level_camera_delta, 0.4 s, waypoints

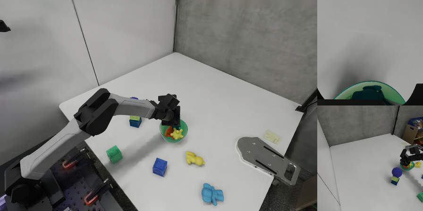R 96 672 559, 41 72 56, 91 -33 -25, 49. Camera 741, 1 69 73, 100 -1 0

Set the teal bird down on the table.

R503459505502503486495
